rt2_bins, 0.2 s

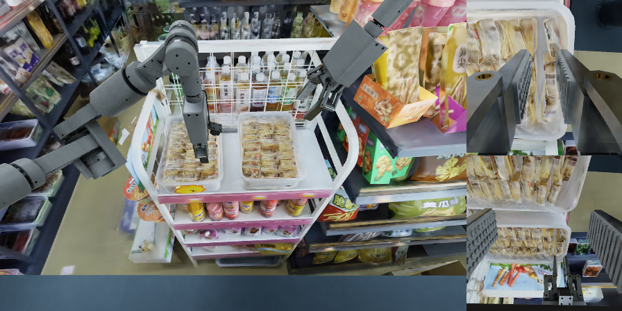R 505 -187 296, -3 42 -91, -100 -5 0, 66. L 447 79 172, 0 -1 -100, -100 -5 0, 19. Base. Head 0 52. Camera 56 -6 666, 62 0 -79, 0 -100 0

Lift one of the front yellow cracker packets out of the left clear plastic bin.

0 128 128 128 128 128 128 37 128 128 110 128 128 128 194 128 128 128 128 128
